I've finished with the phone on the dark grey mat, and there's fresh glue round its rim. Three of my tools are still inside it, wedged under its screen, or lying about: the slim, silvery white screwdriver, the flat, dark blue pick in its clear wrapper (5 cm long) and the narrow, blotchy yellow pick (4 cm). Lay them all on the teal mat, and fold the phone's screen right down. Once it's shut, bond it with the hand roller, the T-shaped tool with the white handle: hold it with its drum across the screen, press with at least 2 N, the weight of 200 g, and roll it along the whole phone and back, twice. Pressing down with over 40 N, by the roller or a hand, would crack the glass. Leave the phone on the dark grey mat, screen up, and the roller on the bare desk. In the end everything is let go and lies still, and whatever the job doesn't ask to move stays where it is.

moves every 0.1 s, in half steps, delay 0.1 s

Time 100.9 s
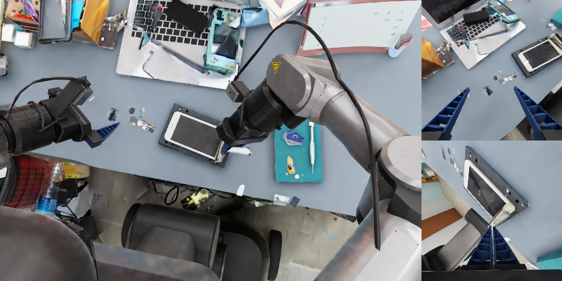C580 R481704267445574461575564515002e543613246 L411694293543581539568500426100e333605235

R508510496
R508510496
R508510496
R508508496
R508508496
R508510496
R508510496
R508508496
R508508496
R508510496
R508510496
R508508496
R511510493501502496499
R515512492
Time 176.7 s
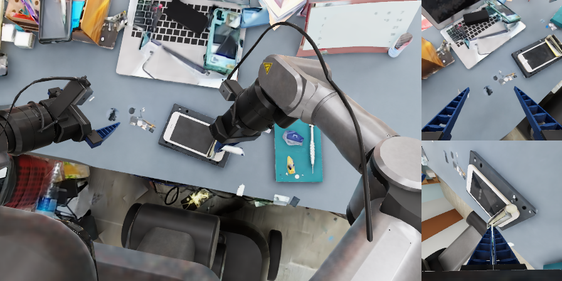C580 R477704268444574463575564515002e541615246 L411694293543581539568500426100e333605235

R526512491
R526512491
R526510491
R526510491
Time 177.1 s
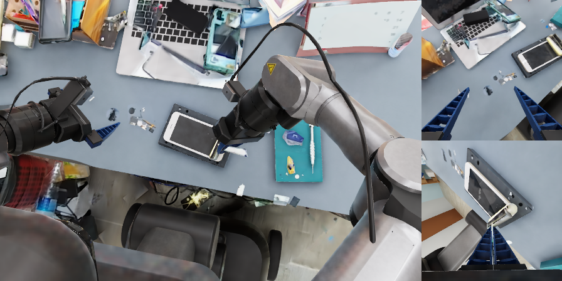C580 R479704267445574462575564515002e542615246 L411694293543581539568500426100e333605235

R521510494
R516510495
R514510496
R514510496
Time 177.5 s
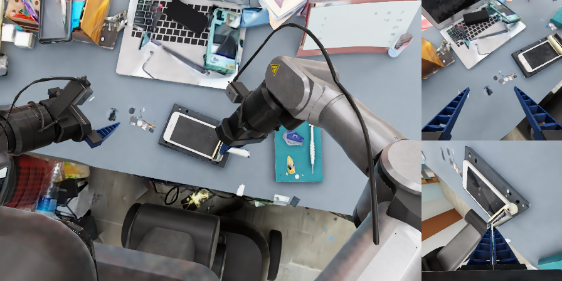C580 R480704266445574462576564515002e543615245 L411694293543581539568500426100e333605235

R514510496
R512510495
R512510495
R511510497
R511510497
R512510495
R512510495
R511510497
R511510497
R511510497
R509510499
R504508499
R502506501
R499504502
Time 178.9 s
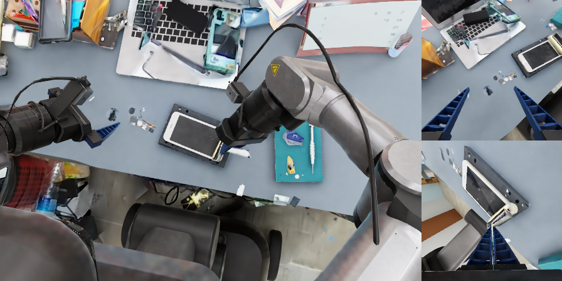C580 R480704266445574462576564514002e543615245 L411694293543581539568500426100e333605235

R497506503
R497506503502498501498
R494506505
R492506506
